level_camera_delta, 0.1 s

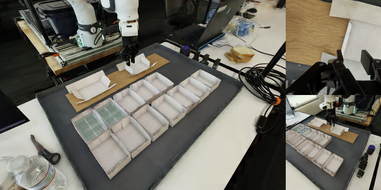R -63 405 635, -2 100 0, 59 1 81, 34. Camera 469, 0 72 70, 100 -1 0

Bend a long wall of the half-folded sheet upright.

R495494532503445501508
